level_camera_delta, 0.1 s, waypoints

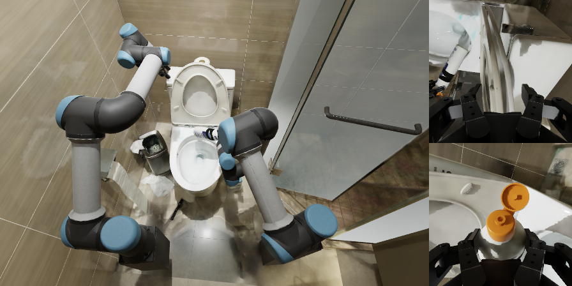R 40 1084 759, -8 49 87, 26 85 -45, 57. L -252 820 1000, 47 88 10, -10 -6 99, 56. Camera 1641, 0 84 55, 100 0 0

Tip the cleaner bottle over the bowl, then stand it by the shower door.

R473513495511490510461 L500499500500500500499
